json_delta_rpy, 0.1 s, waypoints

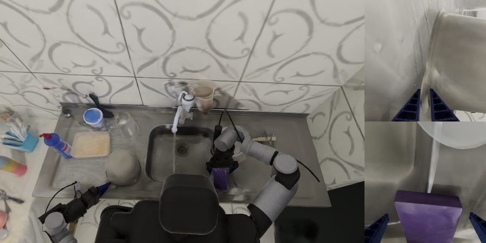R 291 -218 28, -25 -2 -97, 9 -100 0, 103. L 205 371 30, 74 -52 -42, 35 -24 91, 14. Camera 0 1 1128, 48 0 -88, 4 -100 2

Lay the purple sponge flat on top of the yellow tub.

{"right": {"position": {"x": -3.5, "y": -0.4, "z": -7.8}, "rotation": {"roll": 0.0, "pitch": 0.1, "yaw": 0.2}, "grip": 0.61}, "left": {"position": {"x": -10.2, "y": 4.6, "z": -10.0}, "rotation": {"roll": -0.5, "pitch": 1.1, "yaw": -0.4}, "grip": 0.15}}
